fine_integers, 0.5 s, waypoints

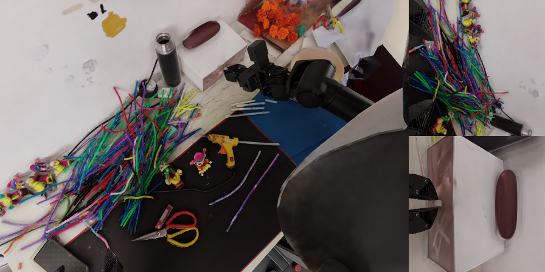R 464 -202 39, 81 -2 -58, -2 -100 0, 10. L 264 446 223, 73 -31 -61, -39 -92 -1, 92. Camera 159 195 754, 23 -21 -95, -68 -73 0
46448,-20199,3903,27858,-337,14289,1006,26386,44649,22314,26166,-5413,13005,9240

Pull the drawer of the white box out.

45584,-20100,4207,27822,-343,14406,0,25946,44030,20690,25149,-7690,12320,7243
